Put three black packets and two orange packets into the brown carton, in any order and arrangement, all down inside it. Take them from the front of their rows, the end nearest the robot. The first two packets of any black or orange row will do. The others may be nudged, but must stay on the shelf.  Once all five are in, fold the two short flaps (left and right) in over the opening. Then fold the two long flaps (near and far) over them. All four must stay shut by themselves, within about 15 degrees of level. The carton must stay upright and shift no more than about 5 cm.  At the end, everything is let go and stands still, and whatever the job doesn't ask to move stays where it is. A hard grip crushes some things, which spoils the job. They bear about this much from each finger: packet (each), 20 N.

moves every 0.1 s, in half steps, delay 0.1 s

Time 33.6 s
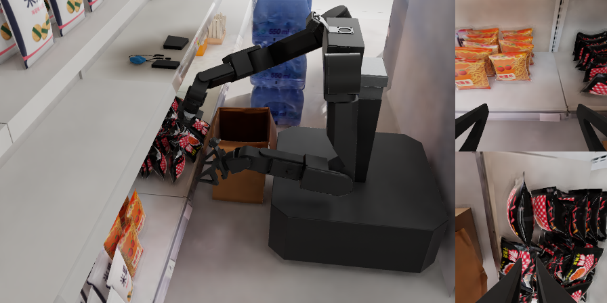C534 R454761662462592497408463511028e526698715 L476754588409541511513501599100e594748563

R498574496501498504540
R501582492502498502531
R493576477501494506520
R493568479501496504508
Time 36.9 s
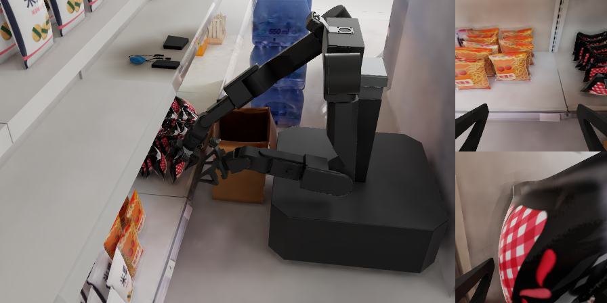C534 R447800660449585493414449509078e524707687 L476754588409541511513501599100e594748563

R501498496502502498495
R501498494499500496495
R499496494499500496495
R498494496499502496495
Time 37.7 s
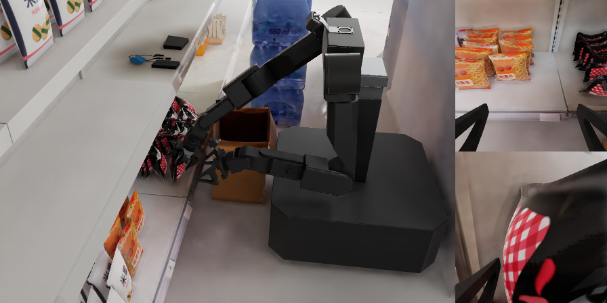C534 R449801659452588494412453508064e523706685 L476754588409541511513501599100e594748563

R501496494498500496495
R501496494498500496495
R501496494498500498495
R501498494498502496495
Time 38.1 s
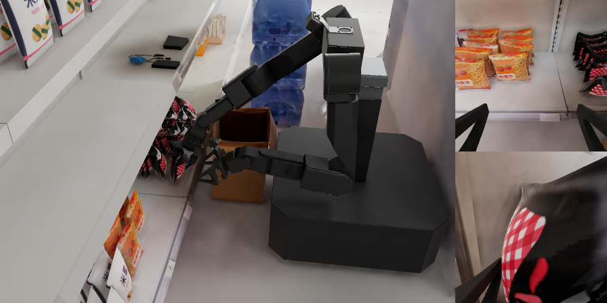C534 R449801659454589494411454508056e523706684 L476754588409541511513501599100e594748563

R505500493498502496495
R505500495498502496495
R507500493498500496495
R507502495498500496495
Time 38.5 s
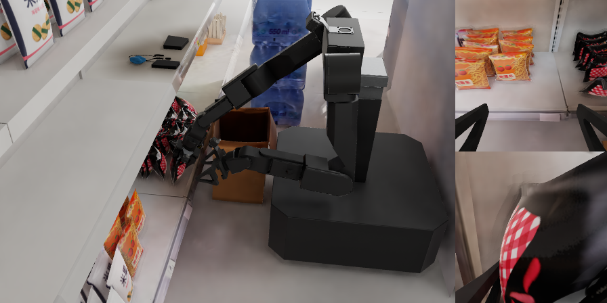C534 R449801659455589495411455508051e523705684 L476754588409541511513501599100e594748563

R507502493496500497495
R505502495496500497495
R506502497496500497495
R506502497496502497495
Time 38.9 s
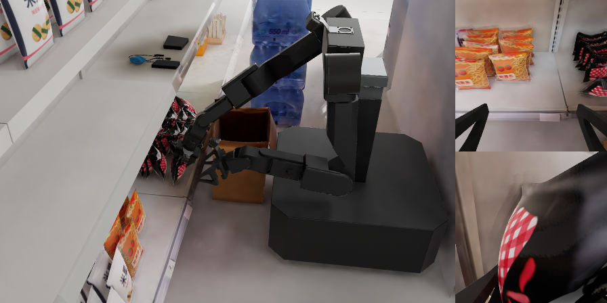C534 R449800658455589495411456507045e522705684 L476754588409541511513501599100e594748563

R506502497498502498495
R506502499498502498495
R505502495496500499507
R504502499
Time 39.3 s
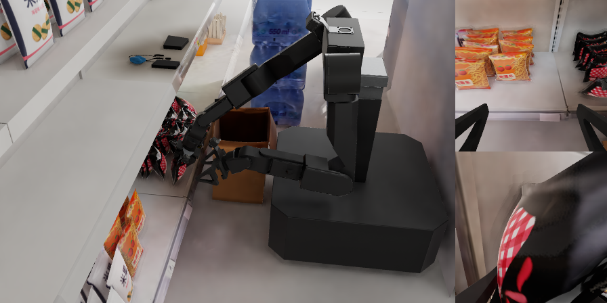C534 R450800657456590495410457508044e522705684 L476754588409541511513501599100e594748563

R503504506
R503504506
R503504506
R502504504
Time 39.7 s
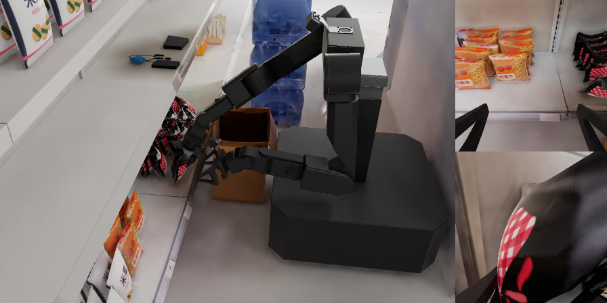C534 R450800657456590493410457508044e523705684 L476754588409541511513501599100e594748563

R502504504
R502504504
R502504504
R502504504
R502504502
R502504502
R502504504
R502502504
R502500502
R502496502
R502494502
R502488500499498496500
R500482498499498494500
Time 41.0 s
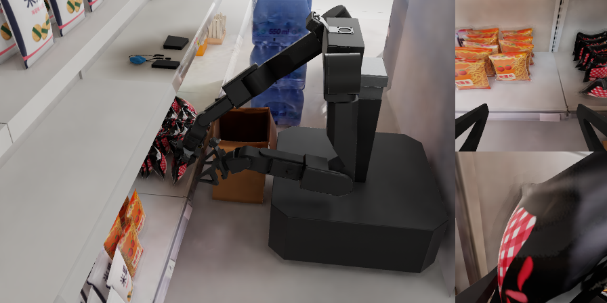C534 R451800657457590494410458509044e523706686 L476754588409541511513501599100e594748563

R496474499499500494500
R490466499499500496500
R484460498499498496500
R477452495500498498500
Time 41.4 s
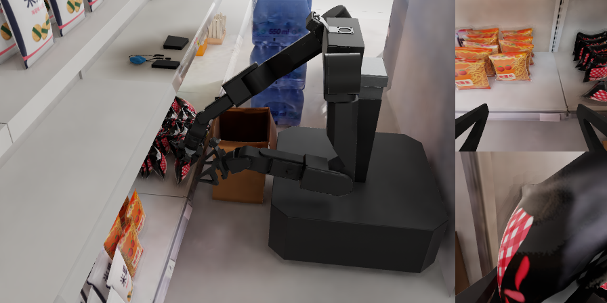C534 R455800657465594493406466509044e523705688 L476754588409541511513501599100e594748563

R473450493500498500500
R467442494498498502500
R459444495
R457450495499498510500
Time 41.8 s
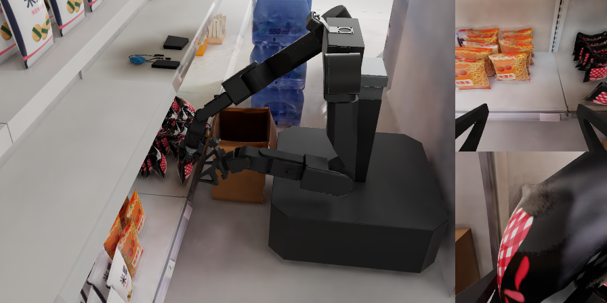C534 R457799657470595493405471510044e523705689 L476754588409541511513501599100e594748563

R463458497501498508500
R467462494501496508500
R465462494501498508500
R465462496501498508500
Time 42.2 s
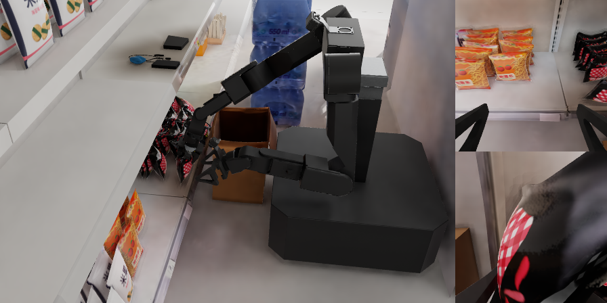C534 R455797657470595493405471510044e522703689 L476754588409541511513501599100e594748563

R471468496501498506500
R485482496
R498496496
R501502496
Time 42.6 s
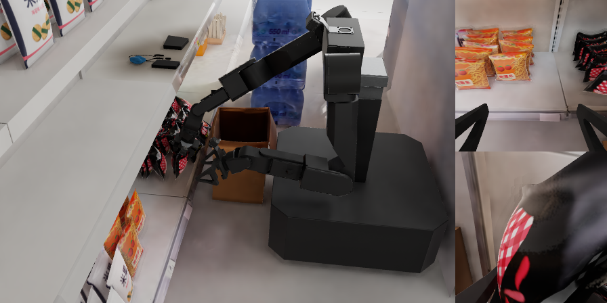C534 R451793658467594493406468510044e521701690 L476754588409541511513501599100e594748563

R501502496
hold
R501500496
hold
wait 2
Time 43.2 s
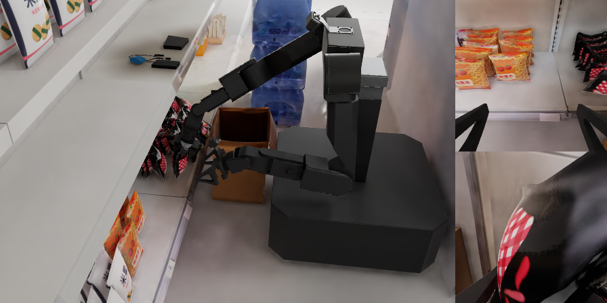C534 R451793657467594493406468509044e521701690 L476754588409541511513501599100e594748563

R500484498
R498470498
R495452495
R491446511
R497426521499502506500
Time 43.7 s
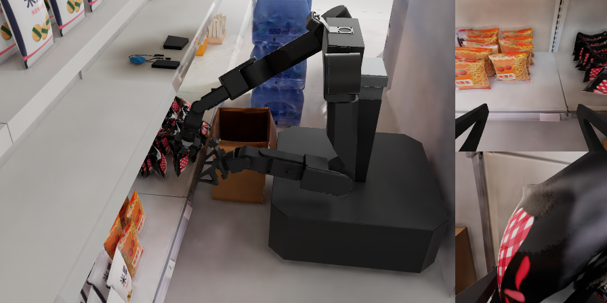C534 R453788655469595494405469508044e521701694 L476754588409541511513501599100e594748563

R505408522501502508500
R512398515497498510500
R522402511499498508500
R526406511499498506500
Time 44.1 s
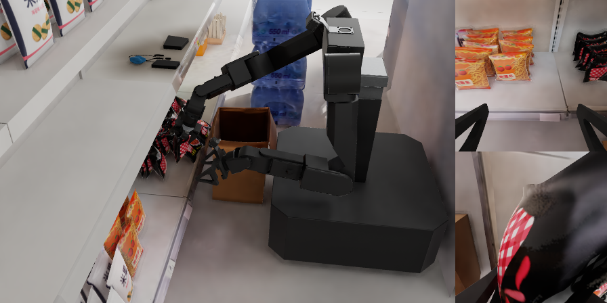C534 R454770661465594499407466509044e525700710 L476754588409541511513501599100e594748563

R528408513
R536416526498500500500
R539418533500502498500e531500556
R545426539499500496500e531496556
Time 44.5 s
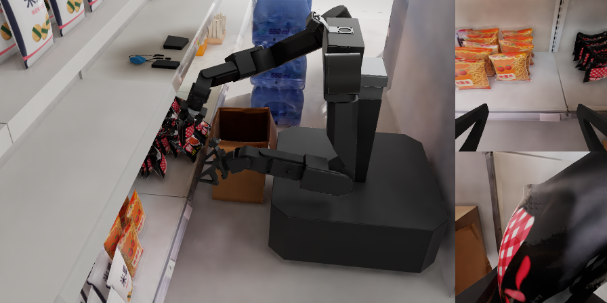C534 R461753665467594501406467509044e529699720 L476754588409541511513501599100e594748563

R553432538497500492500
R560452545501500490500
R558460543499502490500
R546476528499502494500e517462550
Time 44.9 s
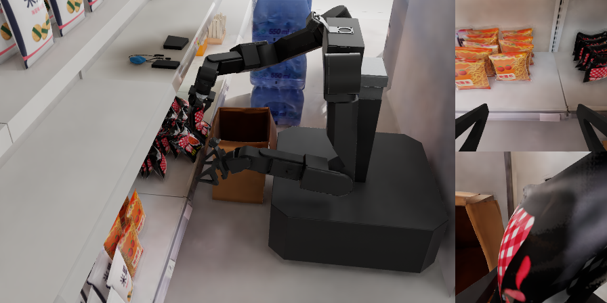C534 R472742671475597500404475510044e534696729 L476754588409541511513501599100e594748563

R551490524499500494500e518458550
R567492534505496491500
R552484528501500494500
R560494525501500492500e523468541
